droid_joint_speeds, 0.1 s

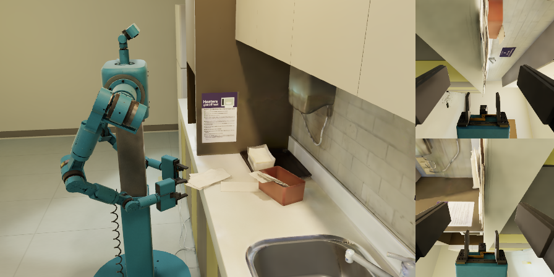R joints 64 -106 64 67 -20 37 -100, 250 -71 1, 85 52 -1, 0 -2 -100, 72. L joints 110 100 -68 -68 47 -38 -112, 268 75 5, 69 -72 0, 0 0 100, 72. Camera 125 -1769 884, 13 93 -34, 99 -14 0

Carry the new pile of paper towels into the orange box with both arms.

[0.02, -0.01, -0.01, -0.04, 0.03, 0.02, -0.03, 0.00, 0.00, 0.01, 0.00, 0.01, 0.00, 0.00, 0.01, 0.00]
